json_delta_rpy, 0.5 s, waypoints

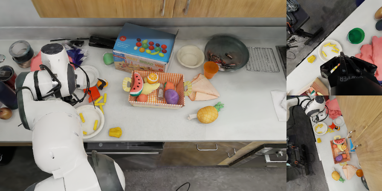R 571 301 147, -14 12 -98, 63 78 0, 1. Camera 157 -56 1073, 46 2 -89, 4 -100 0

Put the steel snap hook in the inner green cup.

{"arm": {"position": {"x": 3.0, "y": 80.3, "z": -1.8}, "rotation": {"roll": 3.7, "pitch": 4.7, "yaw": -10.6}, "grip": 0.00}}
